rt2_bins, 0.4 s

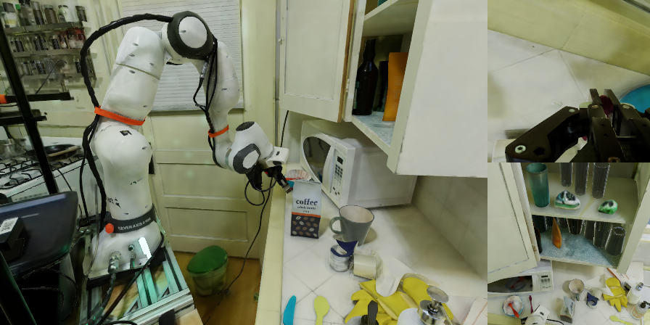R 570 3 56, 54 -4 -84, 25 96 12, 11. Camera 6 -685 529, 44 82 -37, 88 -48 -4

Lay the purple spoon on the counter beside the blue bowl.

0 131 127 116 128 126 128 255
